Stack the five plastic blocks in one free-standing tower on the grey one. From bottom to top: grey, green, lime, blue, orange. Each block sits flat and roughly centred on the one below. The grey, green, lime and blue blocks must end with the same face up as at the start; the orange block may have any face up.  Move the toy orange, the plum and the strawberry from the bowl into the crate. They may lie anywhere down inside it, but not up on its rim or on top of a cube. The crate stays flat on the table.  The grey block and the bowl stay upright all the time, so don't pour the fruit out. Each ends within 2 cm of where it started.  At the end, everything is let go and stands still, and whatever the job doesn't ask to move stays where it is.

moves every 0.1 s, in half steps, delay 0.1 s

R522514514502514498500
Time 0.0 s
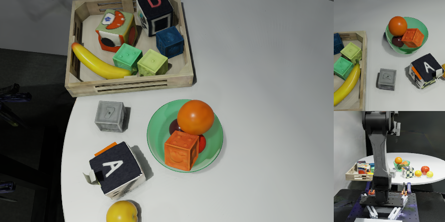C564 R417556303577564505507500400072

R542526528503528496500
R553546544504534499500
R554564547506536503500
R550568540505536505500
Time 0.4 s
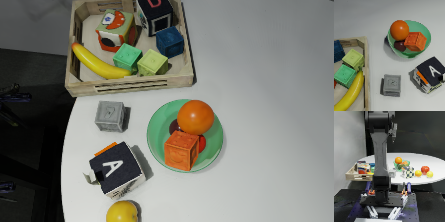C564 R423559310578563501500501400072

R546570539505534505500
R541568540503532507500
R543566545503528507500
R531542528502522502500
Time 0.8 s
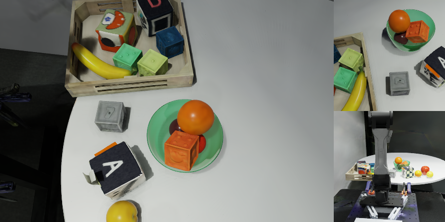C564 R429570319574566492487502401072

R533536529504522501500
R534538535504524503500
R542550546503524505500
R539568554501524508500
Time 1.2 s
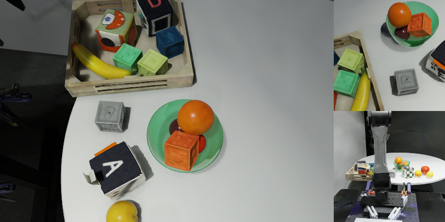C564 R434576325572568487479504402072

R531574551500524512500
R530570544500524512500
R529566542498524512500
R527568544498524512500
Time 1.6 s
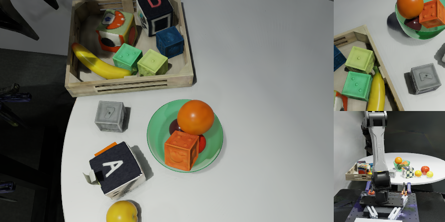C564 R441585336568571482471504405072

R523572543495522513500
R521576542495522515500
R517576538495522517500
R513572531493522517500
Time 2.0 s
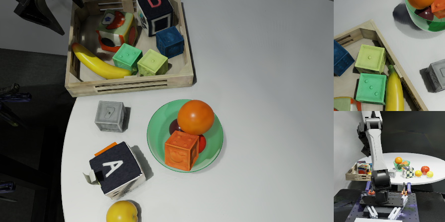C564 R449593346565573477462505407072

R503560517493518515500
R498552510494516513500
R497544506494512513500
R501540506492510511500
